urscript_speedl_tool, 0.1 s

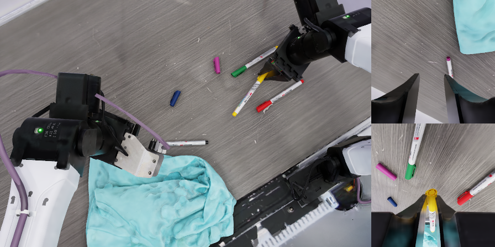R 188 698 259, -27 95 16, 75 31 -58, 13. L -164 627 109, 17 97 17, -35 22 -91, 35. Camera 759, 0 98 19, 100 0 0

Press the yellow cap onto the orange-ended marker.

speedl(in_tool([0.065, 0.033, 0.011, -0.24, 0.12, 0.39]), a=5) # right
rq_move(255) # right
speedl(in_tool([-0.132, 0.017, 0.046, -0.08, -0.12, -0.18]), a=5) # left
rq_move(152) # left
